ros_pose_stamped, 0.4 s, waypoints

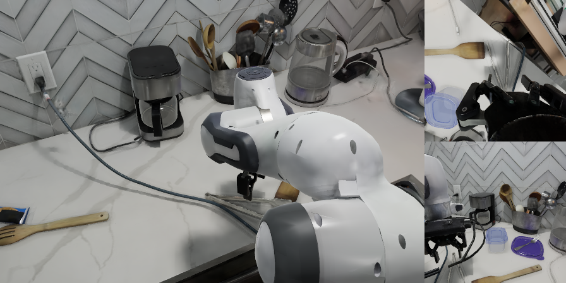R 396 -99 101, -3 -7 -100, -70 71 -2, 77. Camera -231 202 896, 70 -21 -68, -29 -96 0
pose: {position: {x: 0.3962, y: -0.0989, z: 0.1013}, orientation: {x: 0.380, y: -0.924, z: 0.024, w: 0.027}}
gripper: {position: 0.0766}

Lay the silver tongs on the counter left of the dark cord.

pose: {position: {x: 0.4118, y: -0.0927, z: 0.0929}, orientation: {x: 0.468, y: -0.884, z: -0.001, w: 0.000}}
gripper: {position: 0.0772}
